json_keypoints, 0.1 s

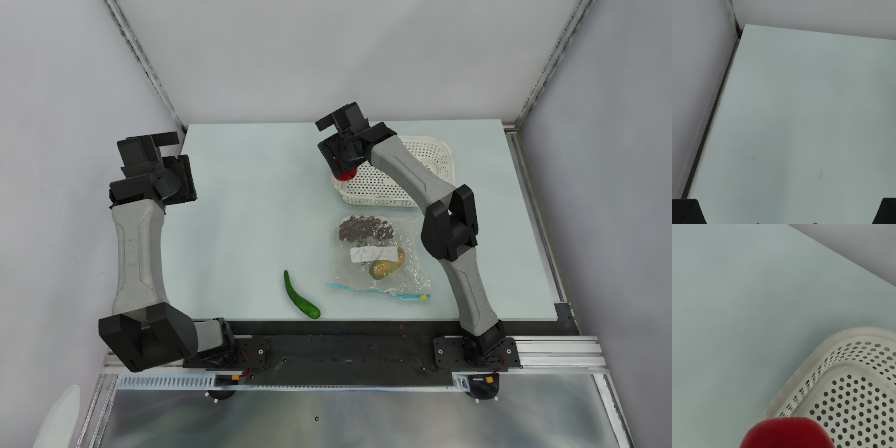R 472 8 141, 52 36 -77, 59 -80 2, 60. L 317 382 246, 70 10 -71, 14 -99 0, 38. Camera -177 1 955, 50 3 -87, 0 -100 -3
{"right": {"points": [409.3, -35.4, 233.7, 447.9, 40.2, 139.9, 495.3, -24.2, 141.7]}, "left": {"points": [233.3, 369.6, 330.4, 321.4, 353.0, 245.6, 313.0, 410.5, 245.5]}}

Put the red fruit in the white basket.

{"right": {"points": [423.2, -60.9, 249.5, 477.9, 0.2, 159.8, 500.1, -31.5, 160.1]}, "left": {"points": [233.4, 369.4, 330.4, 321.5, 353.0, 245.5, 313.0, 410.4, 245.4]}}
